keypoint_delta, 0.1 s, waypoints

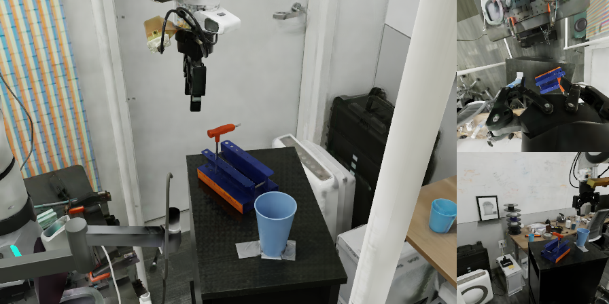R -83 570 970, -9 99 -14, -20 12 97, 88. Camera 884, 0 59 81, 100 1 0

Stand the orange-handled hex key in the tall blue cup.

R508513515
